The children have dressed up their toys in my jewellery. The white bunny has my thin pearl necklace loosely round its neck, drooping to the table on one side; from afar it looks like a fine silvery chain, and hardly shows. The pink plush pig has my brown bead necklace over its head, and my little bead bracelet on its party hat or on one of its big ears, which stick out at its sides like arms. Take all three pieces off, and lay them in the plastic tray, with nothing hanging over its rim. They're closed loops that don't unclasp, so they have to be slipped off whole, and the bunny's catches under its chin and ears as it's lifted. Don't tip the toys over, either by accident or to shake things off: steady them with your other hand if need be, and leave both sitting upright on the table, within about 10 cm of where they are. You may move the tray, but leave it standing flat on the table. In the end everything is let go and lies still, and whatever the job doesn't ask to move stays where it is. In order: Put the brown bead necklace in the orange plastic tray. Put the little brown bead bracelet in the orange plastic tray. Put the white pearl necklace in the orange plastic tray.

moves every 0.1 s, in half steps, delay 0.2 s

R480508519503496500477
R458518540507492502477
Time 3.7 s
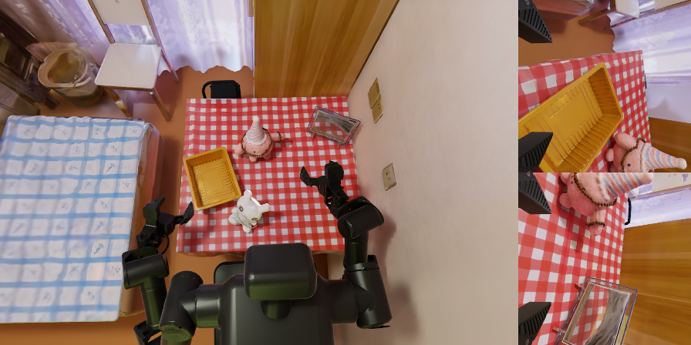C570 R557768356480557580597501523108e585763238 L420774321518558579598499478108e427757194

R449526543507490502480
R449528543504490502467e529490522
R449526545507488502474e528488529
R456524544507490499481
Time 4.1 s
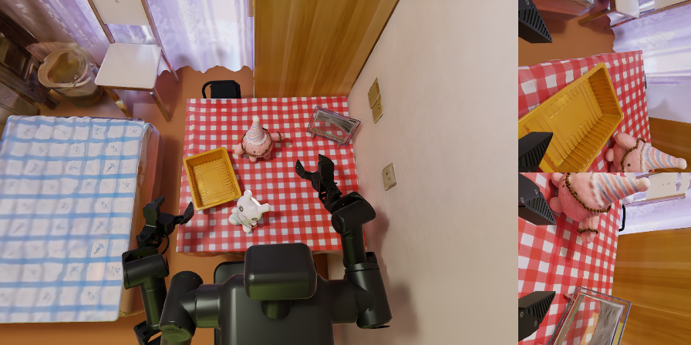C570 R549771363476553581596502528084e588763239 L420774321518558579598499478108e427757194

R451528541506490500469
R449522545507490502475
R455522540504492502481
R471514525503494500493
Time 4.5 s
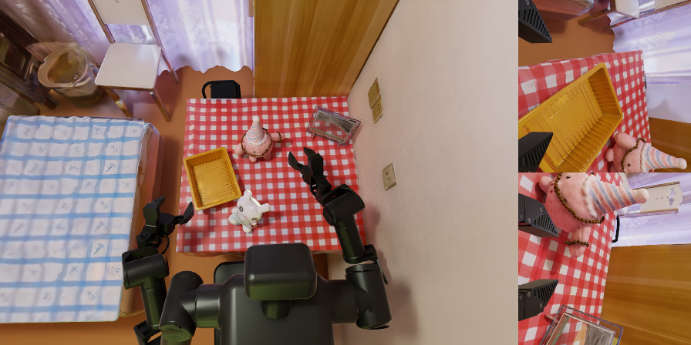C570 R539775373469548582594501535052e590761245 L420774321518558579598499478108e427757194

R475510521504494502474e509492521
R477512522504496502476e509492521
R481514521501496499481
R481510518503496500493
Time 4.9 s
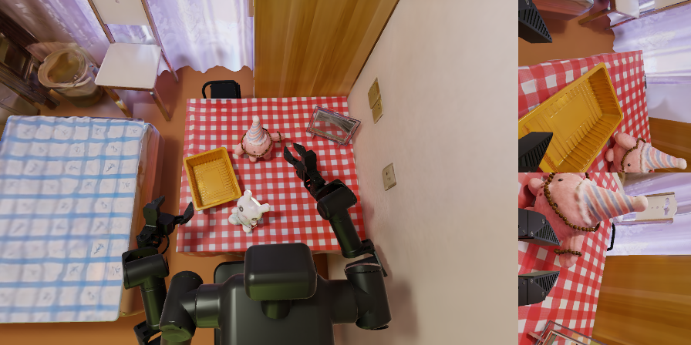C570 R533778379465545582592501539030e590760249 L420774321518558579598499478108e427757194

R487506515
R488510511
R487504510501496501500
R487504510
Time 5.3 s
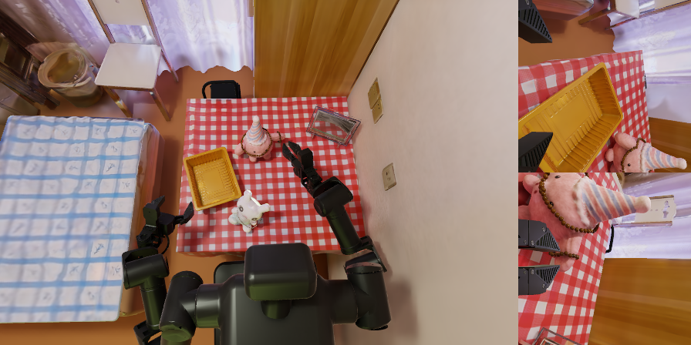C570 R530780382464543582592500540018e590760252 L420774321518558579598499478108e427757194

R491508511
R490506510501498499500
R493502504e508496509
Re510496504
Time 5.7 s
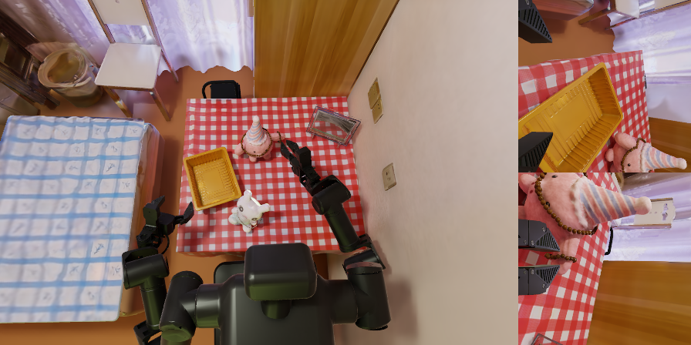C570 R528781384462543582591500542018e589759254 L420774321518558579598499478108e427757194

hold
hold
hold
hold
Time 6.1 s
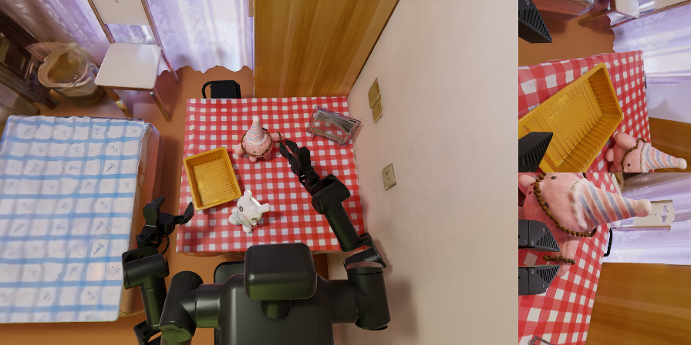C570 R527781384461542582590500543018e590759255 L420774321518558579598499478108e427757194

hold
R496508510
R491514522
R487516524
R487512521
R488510517
R491504508
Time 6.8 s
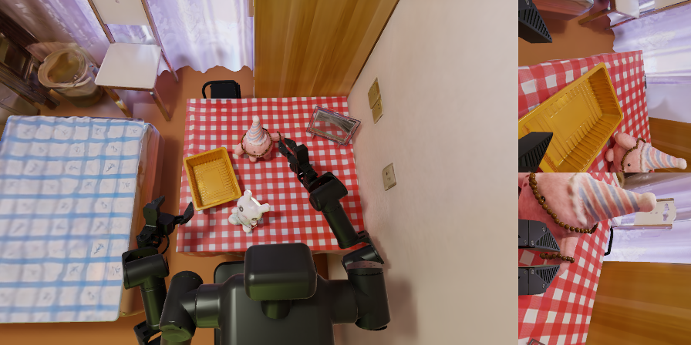C570 R526783388462542582591500542018e588759258 L420774321518558579598499478108e427757194

R493504507
R491506508e507494513
R493508510e507492516
R497508511
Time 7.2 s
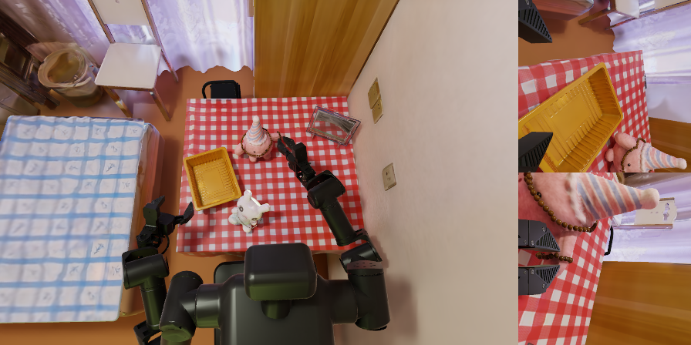C570 R524785390462542582591500542018e587758260 L420774321518558579598499478108e427757194

R496506510
R494502506500500500481
R494500500501500501481
R496500498501500501488
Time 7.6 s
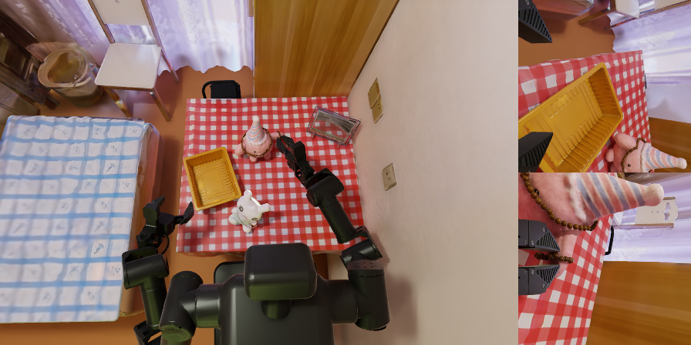C570 R524786392462542582591500542015e587757262 L420774321518558579598499478108e427757194

R497504497499500501495
R497502497499500501495
R499502499499500501495
hold
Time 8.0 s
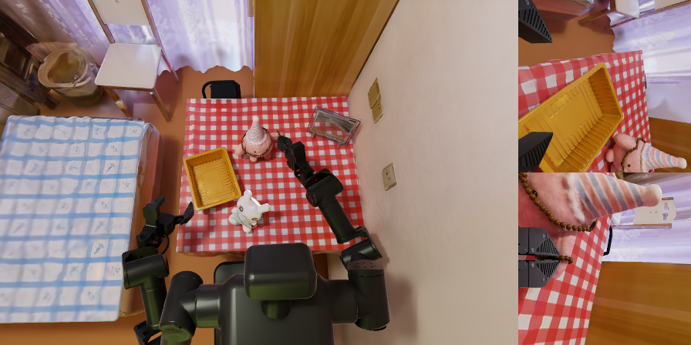C570 R523786393462542582591500542005e587757262 L420774321518558579598499478108e427757194

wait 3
R518502505500502500495
R535504511500506500495
R551502515500510497495
R552496517499512499495
R552474511499516499495
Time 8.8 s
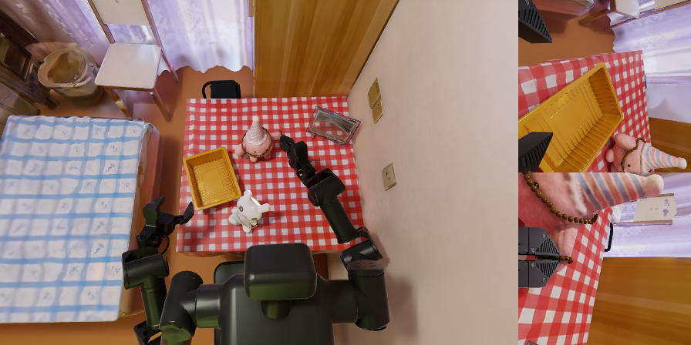C570 R527786394464542583592500540005e587757261 L420774321518558579598499478108e427757194

R549452503497520497495
R519440468497516500495
R492440436499512501495
R472460427e502512462
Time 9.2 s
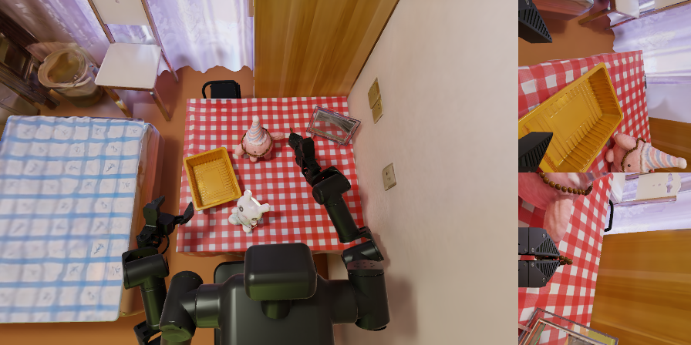C570 R538782394475545586596500528005e588757261 L420774321518558579598499478108e427757194

R465476434e506508466
R463486435
R474492458
R464492465502492496495
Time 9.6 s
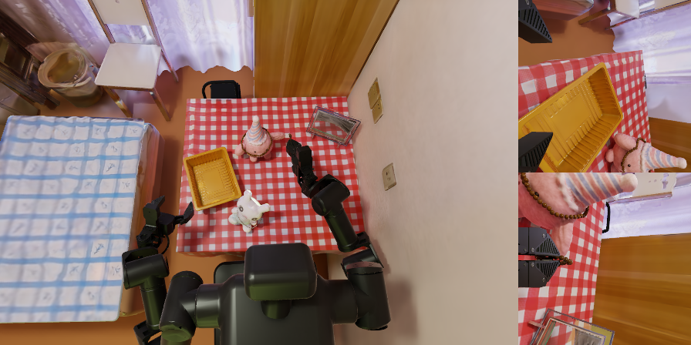C570 R533774381479546586597500524005e587760254 L420774321518558579598499478108e427757194

R454490461502488490495
R447488456502486493495
R443488463502482490495e515490516
R437490469502478484495e518486530
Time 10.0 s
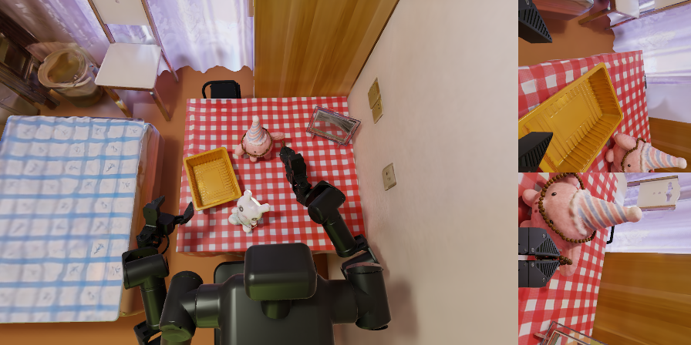C570 R525773372475546585595497530005e587760252 L420774321518558579598499478108e427757194

R440486477503478486495
R437486477505478487495
R433488476503476486495
R437488477503478486495
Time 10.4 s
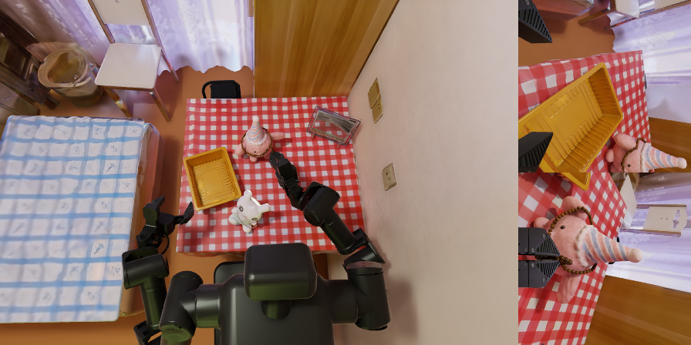C570 R513772366467548581590488543005e589759256 L420774321518558579598499478108e427757194

R437488483505478487495
R430494481503474486495
R440498486503478486495
R441498493503476483495
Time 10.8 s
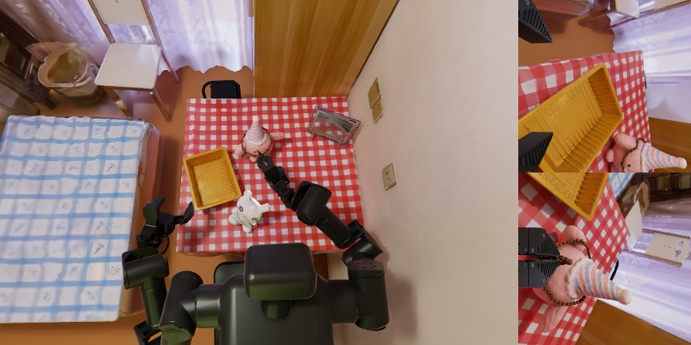C570 R500771361459551576580480557005e588756264 L420774321518558579598499478108e427757194

R434502491503470480495
R432500498505468479495
R432506501505468479495
R433508505505468479495
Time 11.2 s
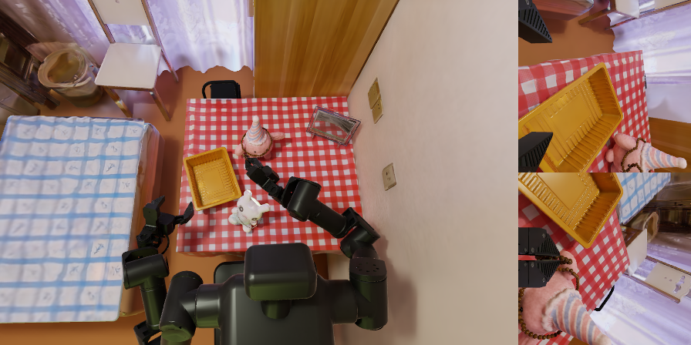C570 R486771358451556567564470571005e585750275 L420774321518558579598499478108e427757194

R431508505503468480495
R432506507505468479495
R432506507505468479495
R432506507506468480495
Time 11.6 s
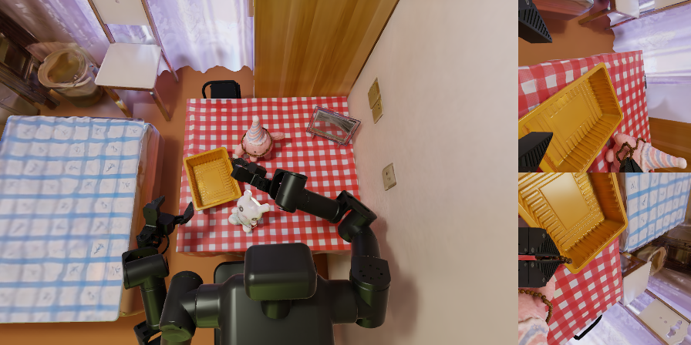C570 R472774358445563555540462583005e580740288 L420774321518558579598499478108e427757194

R433508508506468480495
R435512507505468479495
R438512510505468479495
R447526509505474482495
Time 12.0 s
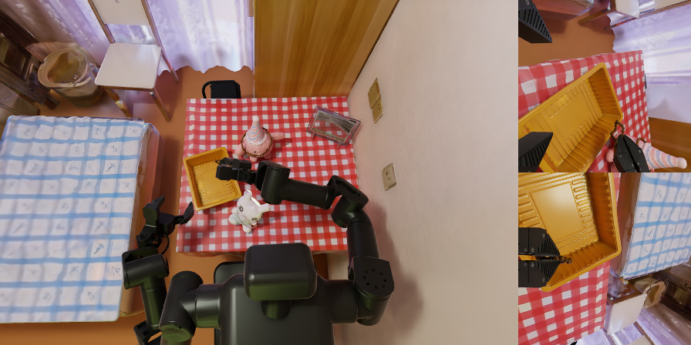C570 R458777358442570543513456589005e572729298 L420774321518558579598499478108e427757194

R457540510506480486495
R474558502503490492495
R491560503
R497556500
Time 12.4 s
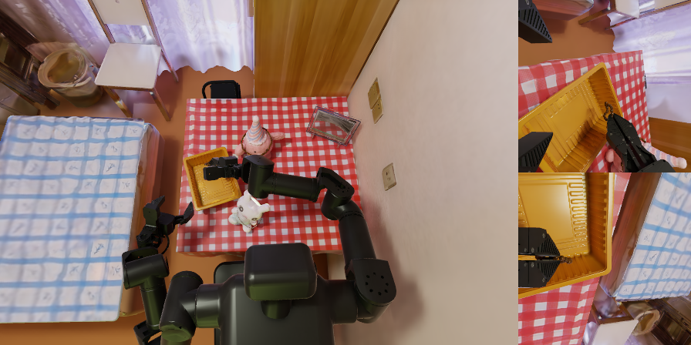C570 R447783359443575535493454588005e561722301 L420774321518558579598499478108e427757194

R499532499
R499526499
R496526501
R499530499
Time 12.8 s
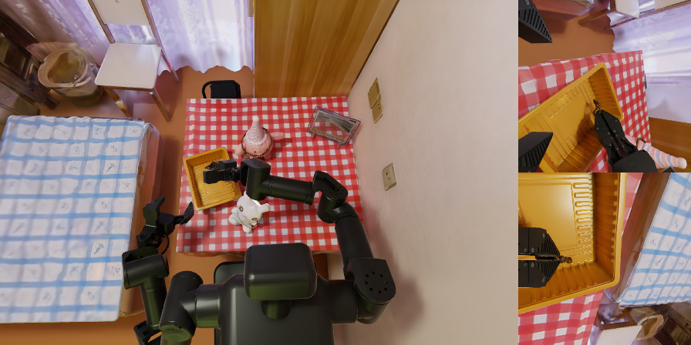C570 R447792359444575535493454588005e558725300 L420774321518558579598499478108e427757194

R499522499
R500518500
R500516500
R500518500
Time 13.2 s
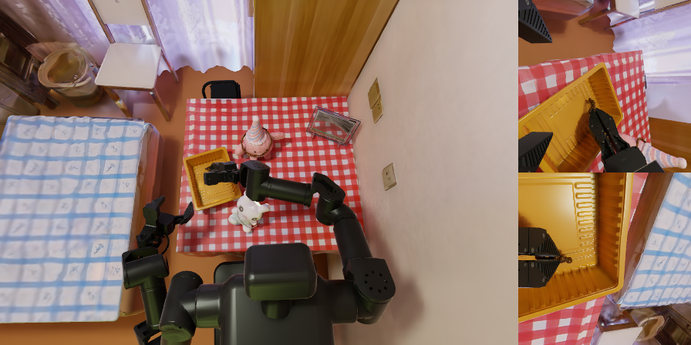C570 R446797359444575535493454588005e557727298 L420774321518558579598499478108e427757194

R499516501
R500514500
R501512499
R503512497
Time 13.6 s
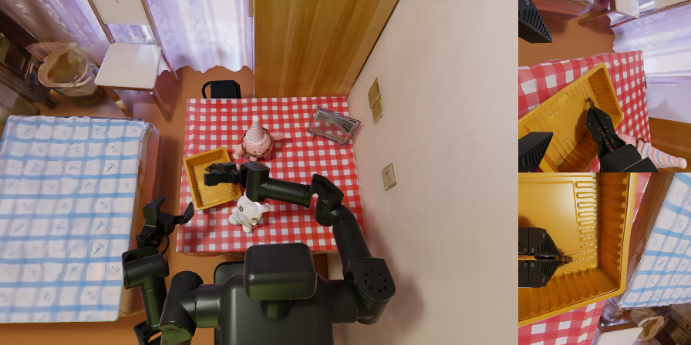C570 R445799359444575535493453588005e556728298 L420774321518558579598499478108e427757194

R506510497
R506510497
R504510496
R504510496
R504510496
R504510496
R503506497499500499523
R503504497499500499523
R510474499499500499519
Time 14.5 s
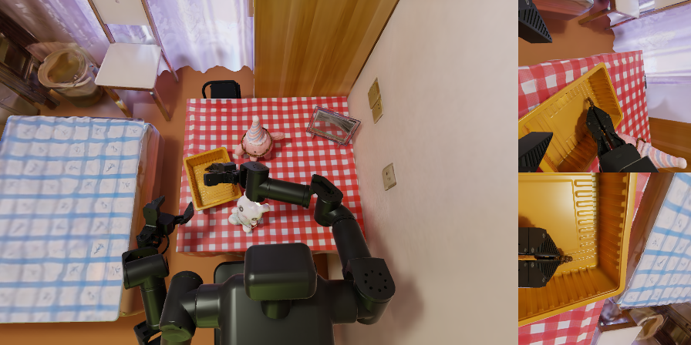C570 R445799359444575535493453588006e556728298 L420774321518558579598499478108e427757194

R514438500500500500508
R513422505 Le487492493
R518424502 Le485490493
R525426501 L496502498
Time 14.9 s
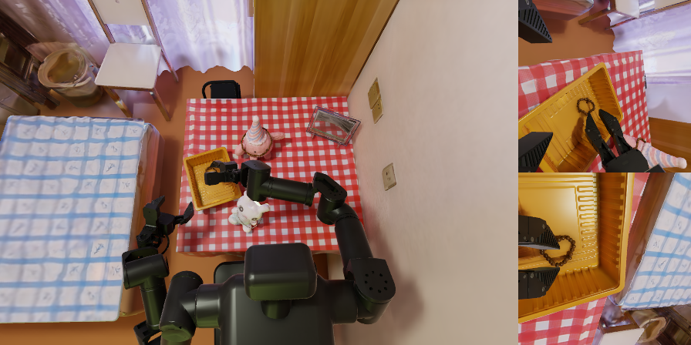C570 R448794358445576534492455589025e559726299 L420774321518558579598499478108e427757193

R525428506503502503500
R532444505503516511500
R541458505501528518500
R552478497497530520500
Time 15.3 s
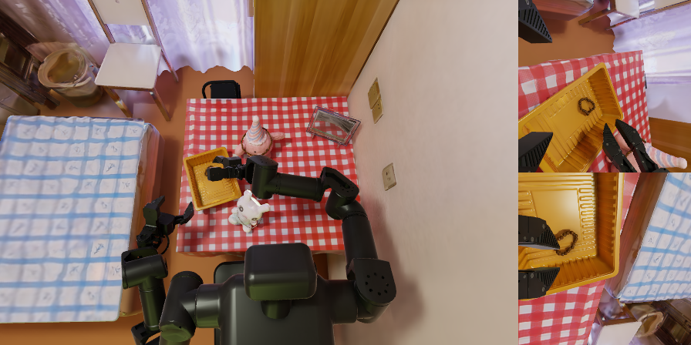C570 R453781358444575536496454589025e566723301 L420774321518558579598500478108e425756193

R555482497497530520500 Le485490493
R559486499497532520500 Le485488493
R559486499498532521500 L496502498
R562486499498532521500
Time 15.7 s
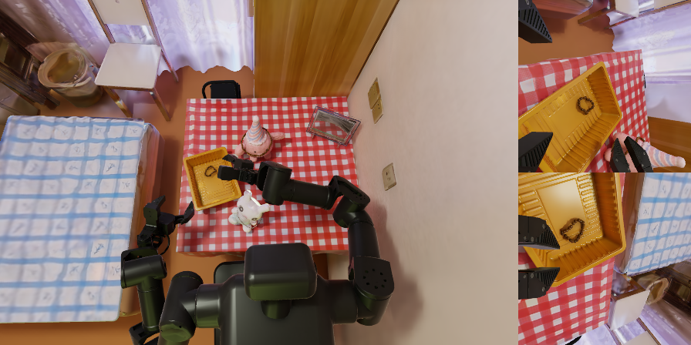C570 R464776359445568548521455587025e575731296 L420774321518558579598499478108e424755192

R564488497497532520500
R557488499497528520500 L525502518497496489491
R550488500498524518500e524534455 L547506535496494479491
R542490501498520513500e518524466 L557500540499496476492e517530550
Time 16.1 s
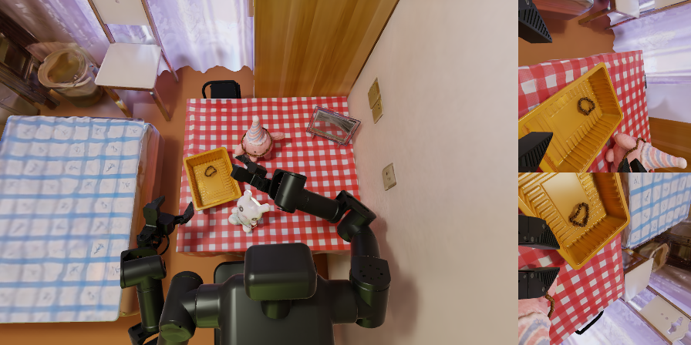C570 R476773359448561560547461580025e581743286 L420775321518559579598498479107e424755193

R541488502498520513500 L556500541498494474479
R544488502500524514500 L557502542495492474482
R540492501500522514500 L557496540498494477486
R541494500500520514500 L557494540499494476477e533522549
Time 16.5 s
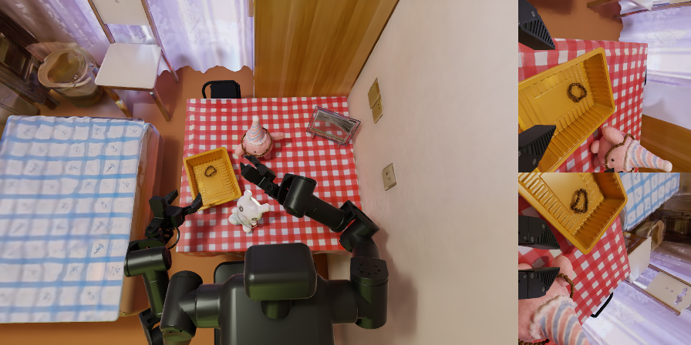C570 R486772359452557567562468571025e584749277 L430776329524558578597481485091e429762204

R548490504498524516500 L560498542498492474481e537518550
R545492504498522513500 L550500538496494479486
R554492504500520514500 L554498537496496476477
R566492506500522514500 L557496540498494474481
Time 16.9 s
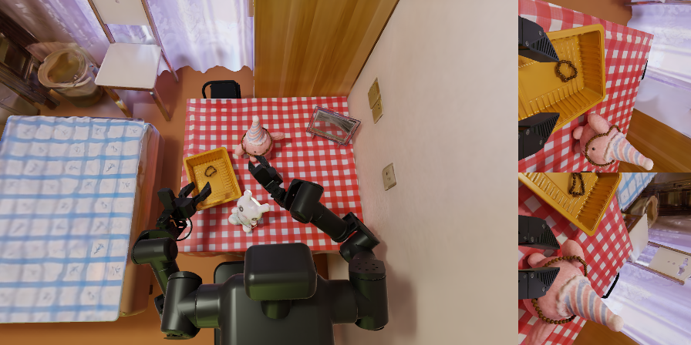C570 R495771359459553574576475560025e586755268 L442776337529555578593464491067e438767215

R571494507498522513500 L557496537496494476487
R568494507500522514500 L557498537496494476478e508502517
R575494512500524514500 L553504541496492476481
R569498509500522511500 L550510535495494477486
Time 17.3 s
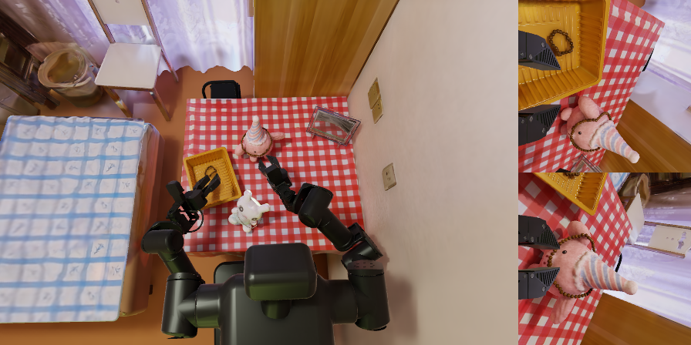C570 R507770360465551579586483549025e588758259 L453775344535551579585448496045e447769224

R570494510501524513500 L556506535496494476486
R573496507500524514500 L557508537495492474490e496500504
R569498509498522513500e514504465 L559510533494496476493
R569496509500520508500 L552518531493496479500
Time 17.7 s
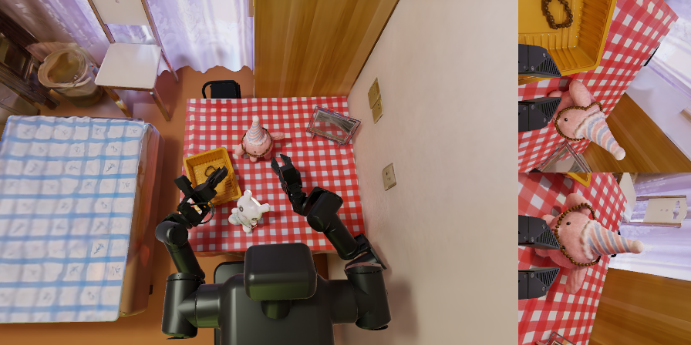C570 R521770362474548583594492534025e590760250 L463775353538546580575434502025e449769226

R575494509500516506500 L551512537496494476500e500500508
R572494506500514506500 L553516532495496477500e496500507
R549494505501510501500 L534516518495498489500
R538496505501508501500 L524514516496498490500
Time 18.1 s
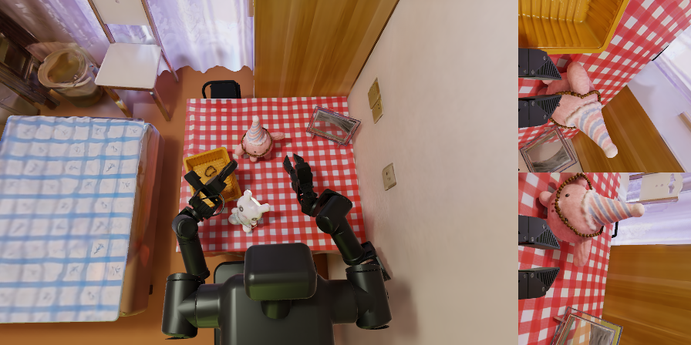C570 R535770363481548585597498522025e593760244 L473778360542542580563422507020e449769228

R538494505501508501500 L521514519497496489500e487500504
R540492504500508500500 L524514516497496489500e476500501
R531492504 L520518509497498491500
R527492505501504501500 L517516506497500494500
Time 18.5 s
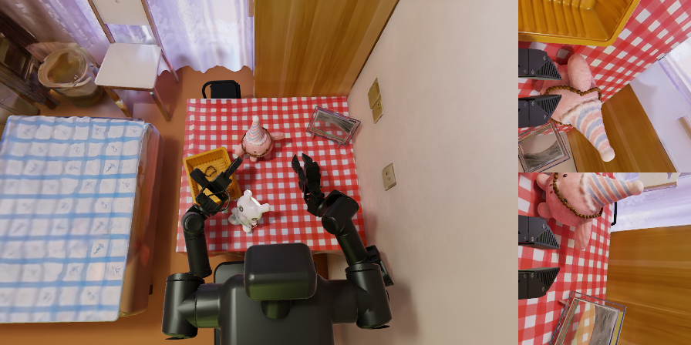C570 R543771364485549586599500517025e595760242 L478780365543539581555417510020e449769229

R521494502 L511510506497500494500
R517494503503504500500 L510506507499500493500e467498503
R517494503 L510506507e458496502
R516494502500504500500 L511514503497500500500
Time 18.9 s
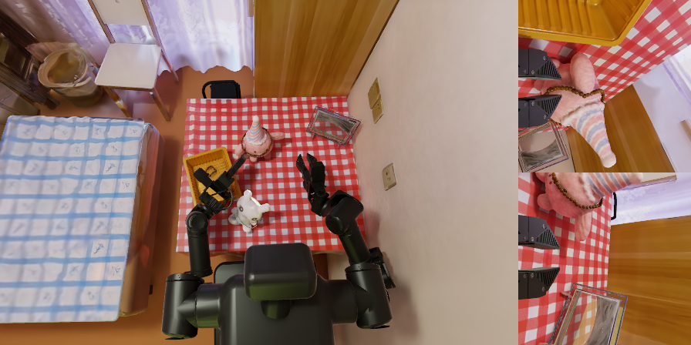C570 R547770364487549586599500515025e596760240 L481782366545538581551415511020e448769230

R517492503 L514508503499500496500
R513492505 L507506504497498494500e472496502
R507492504 L503504503e469496502
R504494502 L503506497
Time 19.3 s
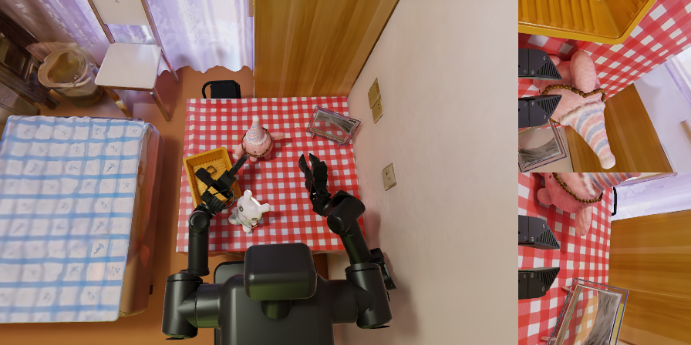C570 R550771364489549586599500513025e596760240 L483783368545537581549413512020e443769230

R504494502 L503504497
R503494503 L500504497
R503492503
R501494501
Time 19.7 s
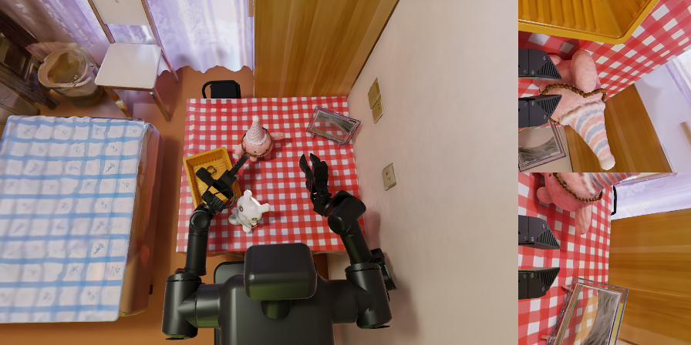C570 R550771364489549586599500513025e596760240 L483783368545537581548413512020e440768231

R501496501
hold
hold
hold
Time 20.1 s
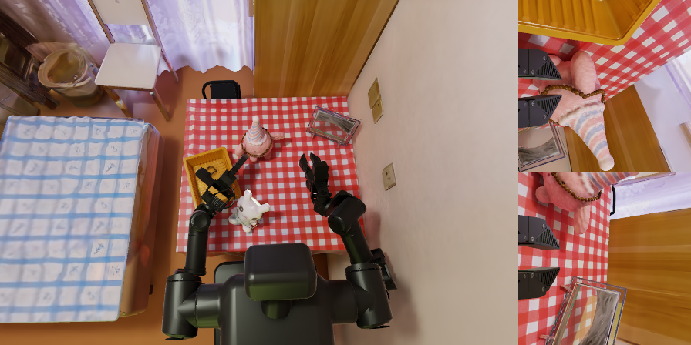C570 R550770364489549587599500513025e596760240 L483783368545537581548413513020e440768231

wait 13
L505506514
L511510526
L513508529e479494531
L511504520e470492523
L511508514
L512504513
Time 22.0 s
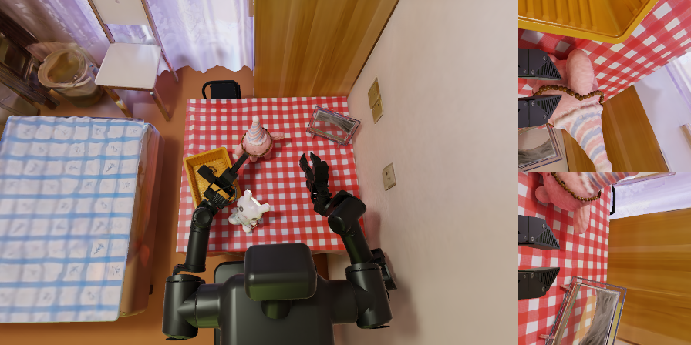C570 R550770364489549587599500513025e596760240 L484785372545537581548413513020e438768235

L508502514e483494517
L507502513e477492516
L507506510
L510504510
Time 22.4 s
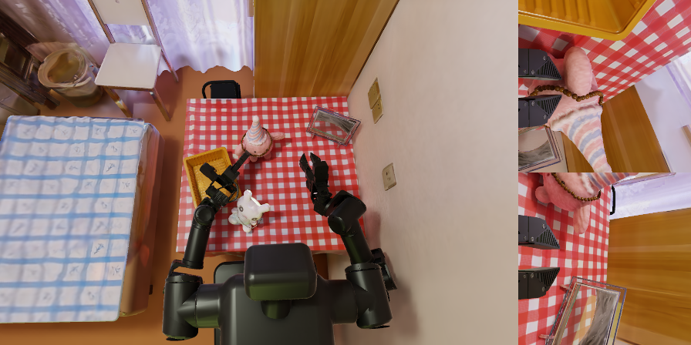C570 R550770364489549587599500513025e596760240 L486786374545537581548413513020e436767238

L505502511
L505498509501500501480e488496511
L503498503501500501480e487496507
L503500500500502500487
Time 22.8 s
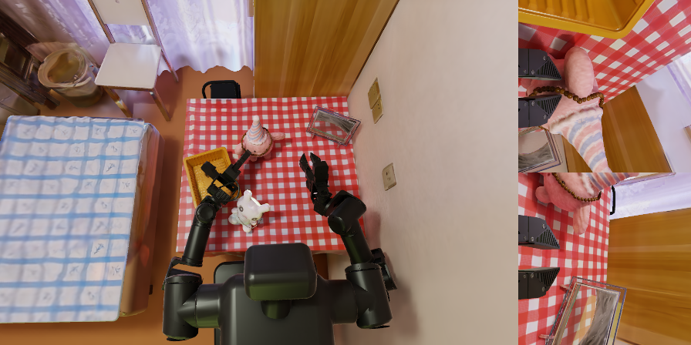C570 R550770364489549587599500513025e596760240 L487787376545538581548413513017e434766240

L503498500500500500495
L500498503500500500495
L501498501501500499495
hold
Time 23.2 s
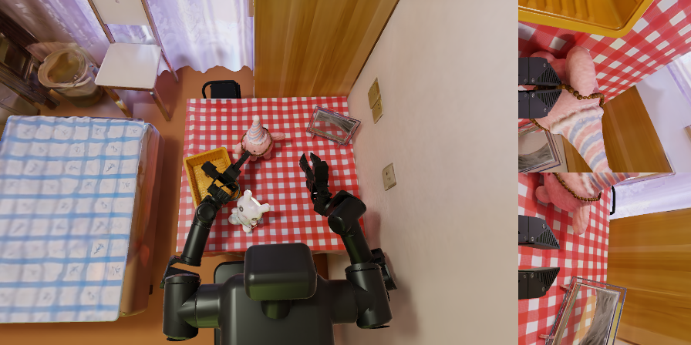C570 R550770364489549587599500513025e596760240 L487787376545538581549414513005e433766241

hold
hold
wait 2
L499466499
L497430497
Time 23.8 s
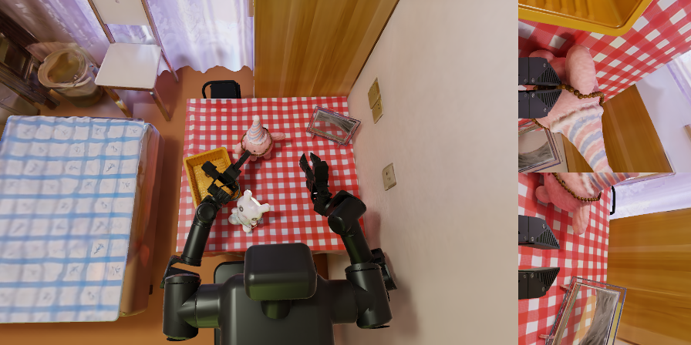C570 R550770364489549587599500513025e596760240 L487787376545537581548413513005e433766241

L500402506
L502398514
L508392528e490486548
L515386539e494480564
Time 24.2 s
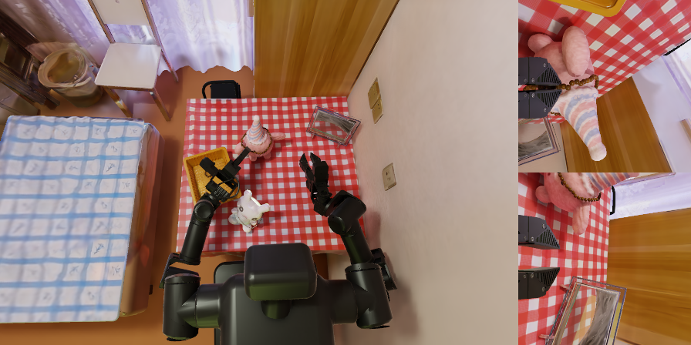C570 R550770364489549587599500513025e596760240 L488775376545538581548414514005e432765243

L519388546
L523390550
L524396557
L524400560
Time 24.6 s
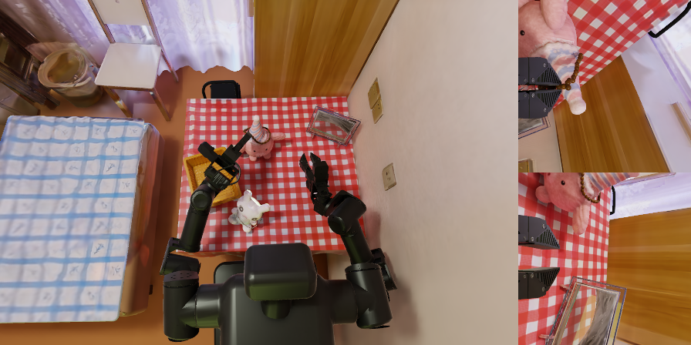C570 R550770364489549587599500513025e596760240 L490754384545538581548414514005e433761255

L520406567504506507495e493436595
L518410574504510513495e481420599
L488422572507512521495
L473434559509516524495
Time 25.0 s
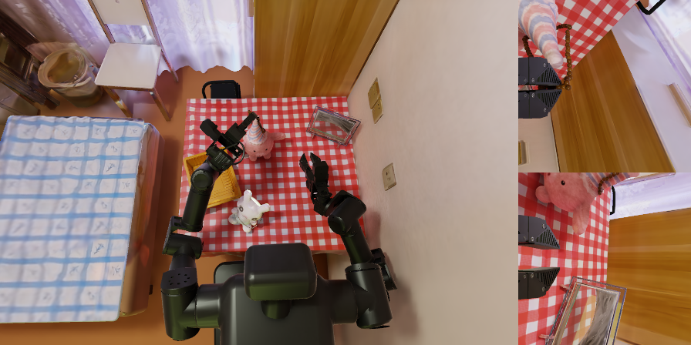C570 R550770364489549587599500513025e596760240 L495736397546538580551415512005e434751272

L443466530508514523495
L431488500507514521495
L428504488505512520495
L435504479507512521495
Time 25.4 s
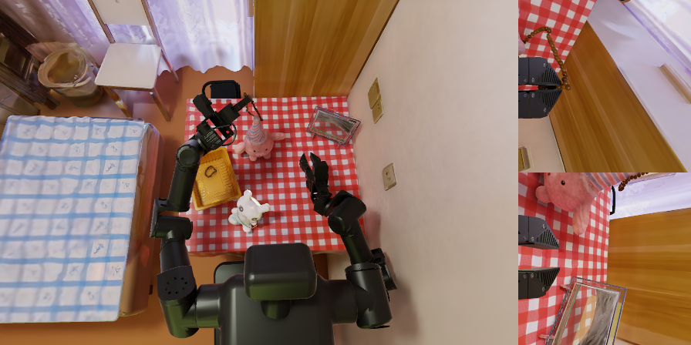C570 R550770364489549587599500513025e596760240 L488726405549542577564423501005e427737284

L439510467507512521495
L444510465507512519495
L456516456505512517495
L462522448505512517495
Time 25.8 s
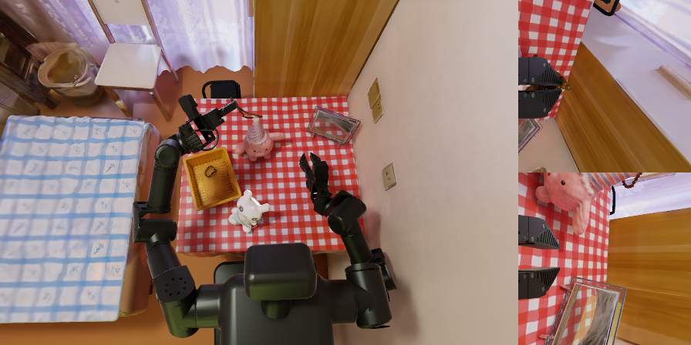C570 R550770364489549587599500513025e596760240 L475728400549546574575434491005e415733280

L465526443505512517495
L477516464503506511495
L480516464504506510495
L476520448505512514495
